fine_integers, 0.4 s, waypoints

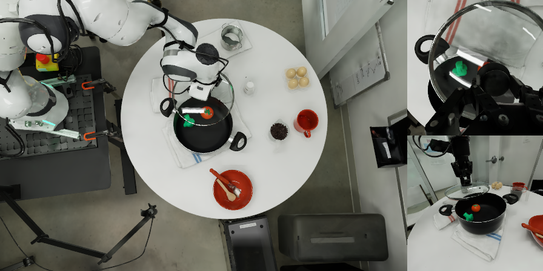R 593 -21 190, -4 -1 -100, 95 32 -4, 47. Camera 536 -423 1444, 3 19 -98, 99 -13 0
59270,-2059,19008,-18144,-25275,475,4659

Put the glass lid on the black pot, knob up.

57295,-11398,19385,-14775,-27683,41,652
